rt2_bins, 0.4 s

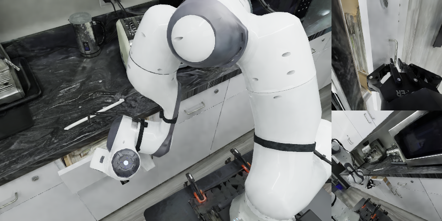R 402 294 -126, 50 2 -87, -87 -3 -50, 22. Camera -66 347 702, 56 -33 -76, -50 -86 0

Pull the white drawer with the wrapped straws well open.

0 128 128 128 128 128 128 255
